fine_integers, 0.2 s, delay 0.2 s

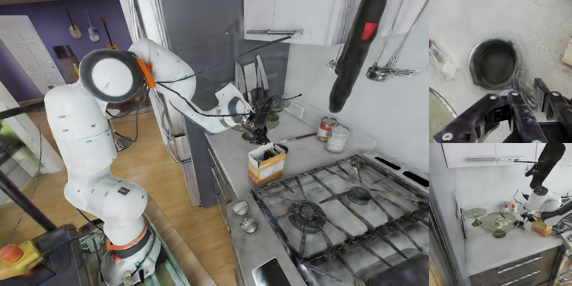R 653 -89 97, 43 -35 -83, -89 -28 -35, 20. Camera 50 -480 589, 50 66 -56, 75 -65 -10
65310,-8913,9748,23361,-18837,9186,1976

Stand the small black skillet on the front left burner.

66453,-10044,7217,23141,-19260,9107,1971
